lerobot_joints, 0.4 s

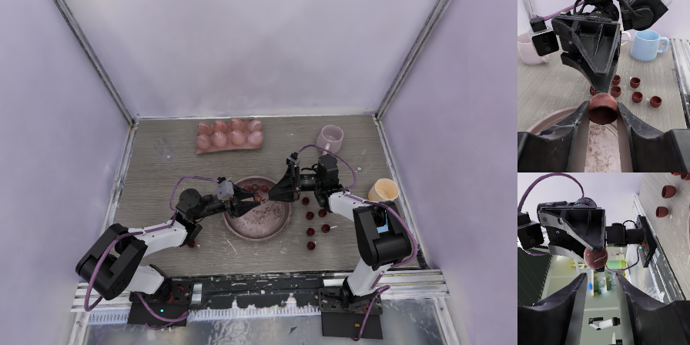R joints 16 102 50 37 -77 75, 286 -42 203, -6 100 -5, 1 -5 -100, 32. L joints -32 82 26 63 41 -5, 261 13 212, 30 -95 9, -95 -30 1, 29. Camera -105 -13 1002, 50 2 -86, 5 -100 0
{"right_j1.pos": 15.9, "right_j2.pos": 102.0, "right_j3.pos": 49.5, "right_j4.pos": 37.2, "right_j5.pos": -76.6, "right_j6.pos": 74.6, "right_grip.pos": 36, "left_j1.pos": -32.0, "left_j2.pos": 82.3, "left_j3.pos": 26.0, "left_j4.pos": 63.4, "left_j5.pos": 40.9, "left_j6.pos": -5.0, "left_grip.pos": 32}

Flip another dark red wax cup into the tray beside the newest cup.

{"right_j1.pos": 17.7, "right_j2.pos": 102.3, "right_j3.pos": 45.8, "right_j4.pos": 55.3, "right_j5.pos": -74.5, "right_j6.pos": 88.5, "right_grip.pos": 36, "left_j1.pos": -32.9, "left_j2.pos": 84.9, "left_j3.pos": 24.0, "left_j4.pos": 74.3, "left_j5.pos": 39.1, "left_j6.pos": -8.3, "left_grip.pos": 26}
